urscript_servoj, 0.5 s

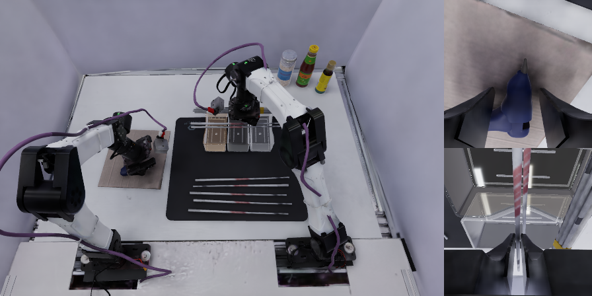R joints 26 137 130 -83 -2 -61, 414 -134 97, 0 3 -100, 100 -5 0, 6. L joints -5 102 59 -43 19 70, 300 261 20, 6 -33 -94, -97 -26 3, 53. Camera -98 -26 857, 48 0 -88, -4 -100 -2
servoj([0.4534, 2.3863, 2.2763, -1.4543, -0.0294, -1.0705]) # right
rq_move(238) # right
servoj([-0.0903, 1.7756, 1.0360, -0.7501, 0.3320, 1.2185]) # left
rq_move(102) # left

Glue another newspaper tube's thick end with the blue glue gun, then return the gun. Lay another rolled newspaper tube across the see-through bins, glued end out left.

servoj([0.4534, 2.4117, 2.2206, -1.3907, -0.0334, -1.0712]) # right
rq_move(245) # right
servoj([-0.0655, 1.7036, 1.1355, -0.9275, 0.3349, 1.2466]) # left
rq_move(99) # left
